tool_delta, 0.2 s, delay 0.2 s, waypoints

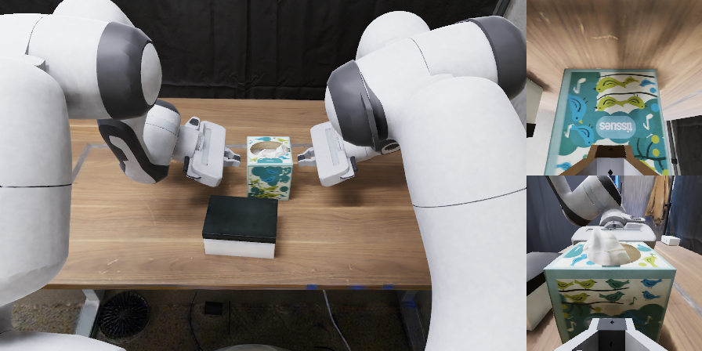R 117 622 706, -93 38 -2, -2 -1 100, 0. L -55 624 701, 93 37 2, -2 0 100, 0. Camera 715, 2 69 72, 100 -3 0

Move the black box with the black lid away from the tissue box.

R559412477500500500500 L543461438500500499500
